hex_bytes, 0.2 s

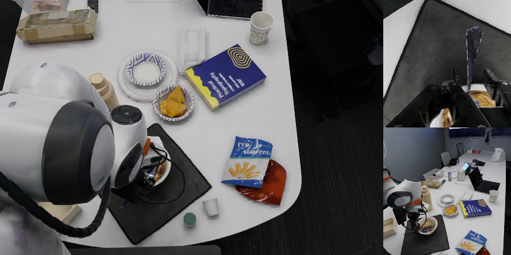R -172 980 284, -9 97 -21, -89 2 46, 36. Camera 1087, 0 90 45, 100 0 0

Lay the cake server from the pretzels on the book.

8017FA84E8077F6806963
